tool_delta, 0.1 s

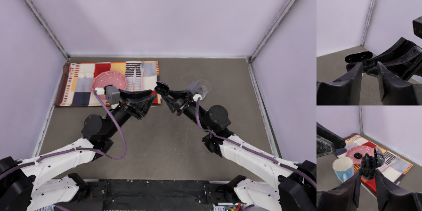R 30 535 315, -75 -15 65, 66 -1 75, 25. L -29 494 292, 69 -33 64, 57 -30 -77, 28. Camera 801, 0 89 45, 100 0 0

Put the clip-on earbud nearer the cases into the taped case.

R500500500500500500485 L503502500499501500499
